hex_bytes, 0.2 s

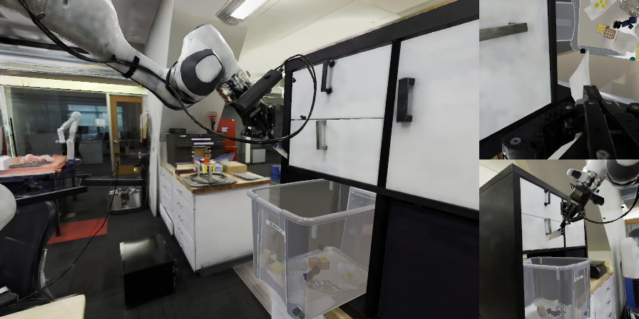R 95 42 679, 59 75 31, -67 66 -33, 1. Camera 542, 0 15 99, 100 -2 0

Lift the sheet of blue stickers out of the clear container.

7FF7EA7C381A7FB800FEC
